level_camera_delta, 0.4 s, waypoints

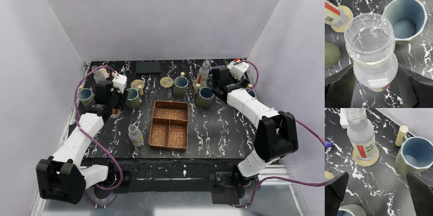R 355 672 540, 68 35 65, 69 -1 -72, 90. L -235 687 454, 2 61 79, 94 26 -23, 59. Camera 853, -1 86 50, 100 1 0

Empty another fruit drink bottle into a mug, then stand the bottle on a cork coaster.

R500500500500500500501 L485493514509505502459
